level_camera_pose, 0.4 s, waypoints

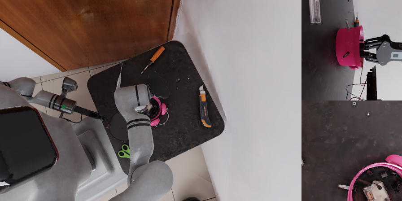R -40 864 123, 1 100 4, 51 3 -86, 21. L -172 827 70, 92 23 -31, 21 -97 -7, 2. Camera 922, -1 98 18, 100 1 0
R490716281501600504551503414021 L457707268592523469521403493002

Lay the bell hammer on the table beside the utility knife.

R489718281501600504552503415021 L457707268592523468521403493000
